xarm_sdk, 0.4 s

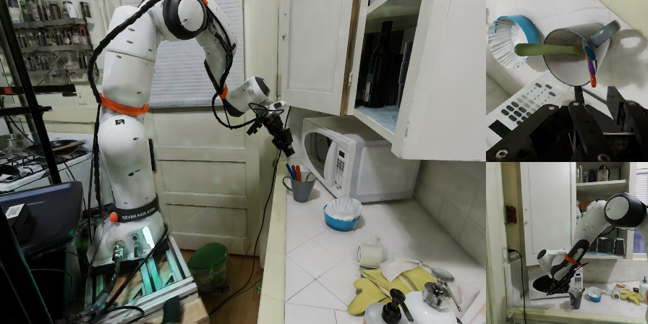R 592 34 177, 21 -57 -80, 16 82 -55, 30. Camera -9 -688 500, 44 82 -36, 88 -48 -3
arm.set_servo_cartesian([591.6, 34.3, 177.5, -145.5, 15.0, 179.3])
arm.set_gripper_position(288)

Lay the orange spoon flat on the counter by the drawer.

arm.set_servo_cartesian([600.4, 42.9, 171.0, -146.0, 13.4, 180.8])
arm.set_gripper_position(282)
